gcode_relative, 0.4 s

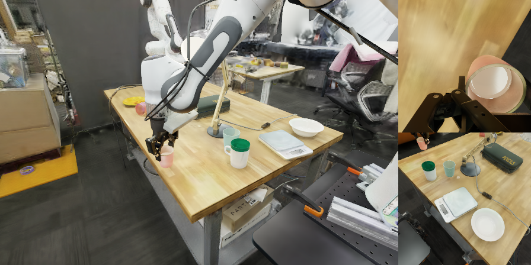R 580 324 83, 3 -1 -100, -35 93 -2, 66. Camera 11 560 508, 72 -50 -49, -58 -82 -2

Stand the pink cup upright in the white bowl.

G91 G1 X0.4 Y0.0 Z-0.9 A0.1 B-0.1 C0.1 S27.0
